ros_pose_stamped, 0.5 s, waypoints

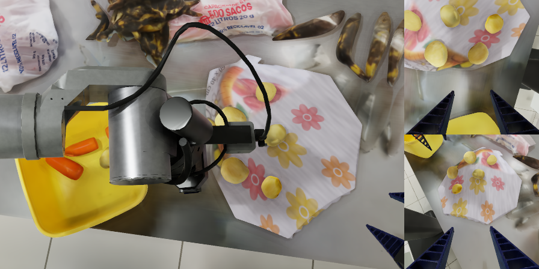R 285 -293 173, 35 57 -74, 85 -53 0, 61. L 342 0 121, 9 -27 -96, -98 -21 -3, 61. Camera 207 -21 838, 24 3 -97, 13 -99 0
right_pose: {position: {x: 0.2851, y: -0.2928, z: 0.1734}, orientation: {x: -0.817, y: -0.453, z: -0.313, w: 0.173}}
right_gripper: {position: 0.0614}
left_pose: {position: {x: 0.3417, y: 0.0002, z: 0.1207}, orientation: {x: 0.768, y: -0.623, z: 0.123, w: 0.078}}
left_gripper: {position: 0.0608}

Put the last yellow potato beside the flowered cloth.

right_pose: {position: {x: 0.2851, y: -0.2928, z: 0.1733}, orientation: {x: -0.816, y: -0.453, z: -0.315, w: 0.173}}
right_gripper: {position: 0.0623}
left_pose: {position: {x: 0.3291, y: 0.1514, z: 0.1445}, orientation: {x: 0.823, y: -0.563, z: 0.068, w: 0.030}}
left_gripper: {position: 0.0530}
